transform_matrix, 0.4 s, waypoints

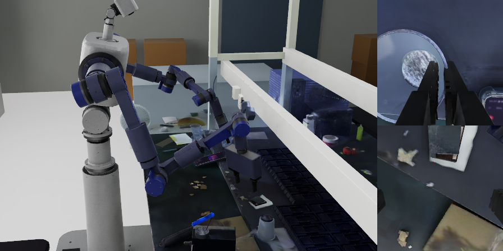R 530 -358 99, 18 10 -98, 51 -86 1, 82. L 581 187 58, 34 13 -93, 1 -99 -14, 4. Camera 122 -1766 869, 12 93 -34, 99 -13 0
right matrix: 0.844 0.506 0.176 0.530 0.497 -0.862 0.096 -0.358 0.200 0.006 -0.980 0.099; gripper: 0.082
left matrix: 0.940 0.007 0.342 0.581 -0.041 -0.990 0.132 0.187 0.339 -0.138 -0.930 0.058; gripper: 0.004

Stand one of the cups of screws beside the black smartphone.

left matrix: 0.940 0.005 0.342 0.582 -0.040 -0.991 0.125 0.186 0.340 -0.131 -0.931 0.047; gripper: 0.000
